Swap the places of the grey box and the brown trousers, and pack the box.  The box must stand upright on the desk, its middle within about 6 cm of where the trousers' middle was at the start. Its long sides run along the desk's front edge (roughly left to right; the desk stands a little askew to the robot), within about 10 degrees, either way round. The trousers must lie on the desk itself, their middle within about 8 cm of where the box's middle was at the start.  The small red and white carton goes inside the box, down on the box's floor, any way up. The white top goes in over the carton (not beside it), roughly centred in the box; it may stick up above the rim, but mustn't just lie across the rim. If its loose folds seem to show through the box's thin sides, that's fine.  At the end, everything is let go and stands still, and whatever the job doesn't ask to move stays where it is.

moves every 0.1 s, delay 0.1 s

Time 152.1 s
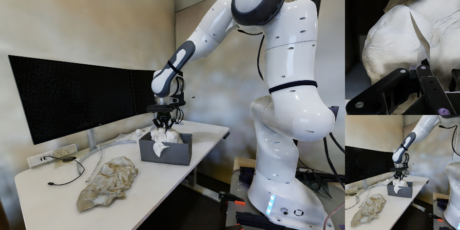C512 R488571433501600501402501522019e567447365

R498508502499502501540
R499508502499502501540
R498508502499502501533
R498507502500502501524
R499505503500501501514
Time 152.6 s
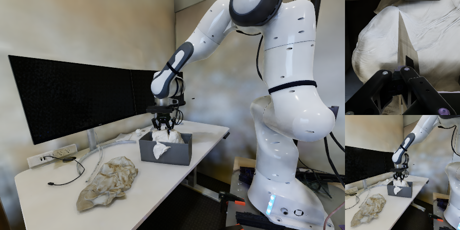C512 R488572433501600500403501523058e566447365

R500502502
hold
R502501501
R502501501
hold
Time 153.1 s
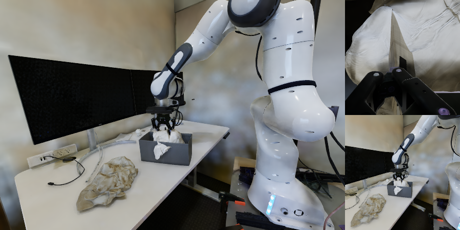C512 R488573433500600500403500524062e565447365

hold
hold
hold
hold
R498488499
R496476500
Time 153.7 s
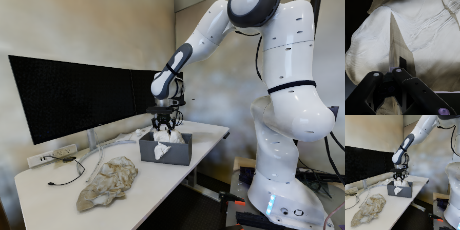C512 R488573434500600500403500524062e566447365

R492458501
R490442501
R475448504500501499493
R461460507500502498493
R449478510500502497487
